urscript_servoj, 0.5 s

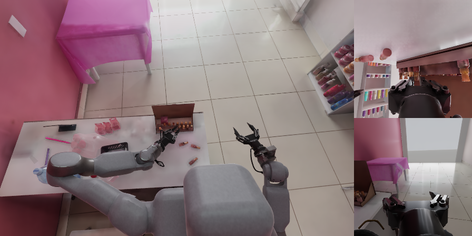R joints -99 64 71 135 38 -35 -25, 414 -321 127, 92 27 -29, 27 -96 -2, 88. L joints -36 -31 108 -129 107 19 30, 450 31 62, 71 -63 -31, 67 74 2, 14. Camera 52 53 1045, 43 -1 -90, -5 -100 -1
servoj([-1.7221, 1.1094, 1.2471, 2.3544, 0.6656, -0.6112, -0.4434]) # right
rq_move(0) # right
servoj([-0.6276, -0.5373, 1.8852, -2.2588, 1.8756, 0.3304, 0.5196]) # left
rq_move(214) # left

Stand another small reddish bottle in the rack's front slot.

servoj([-0.6259, -0.5359, 1.8897, -2.2572, 1.8808, 0.3335, 0.5187]) # left
rq_move(170) # left
